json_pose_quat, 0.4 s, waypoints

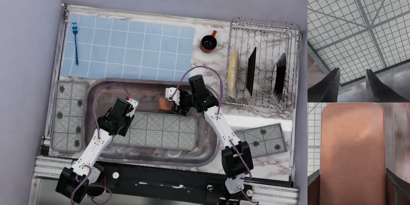R 345 3 83, -9 80 -60, 100 5 -7, 53. L 217 206 81, 18 -16 -97, -34 -94 10, 27. Camera 148 55 1505, 14 2 -99, 13 -99 0
{"right": {"position": [0.345, 0.003, 0.083], "rotation": [0.346, -0.627, -0.638, -0.283], "gripper": 0.053}, "left": {"position": [0.217, 0.206, 0.081], "rotation": [0.066, 0.979, -0.164, 0.102], "gripper": 0.027}}

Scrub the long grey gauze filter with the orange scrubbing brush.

{"right": {"position": [0.362, 0.002, 0.041], "rotation": [0.340, -0.613, -0.644, -0.308], "gripper": 0.013}, "left": {"position": [0.186, 0.131, 0.086], "rotation": [0.176, 0.868, -0.419, 0.201], "gripper": 0.034}}
